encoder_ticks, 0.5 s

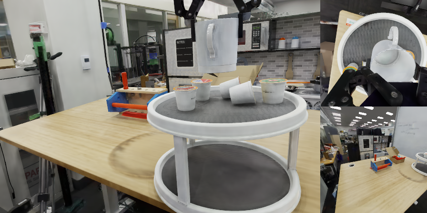R joints -3 -17 -32 -126 -9 111 -43, 373 -296 313, -2 1 -100, -20 98 1, 72. Camera -17 -419 310, 81 52 -27, 52 -85 -9
2010,1851,1685,617,1943,3308,1555,72

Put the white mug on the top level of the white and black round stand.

2009,1865,1664,604,1948,3346,1515,32
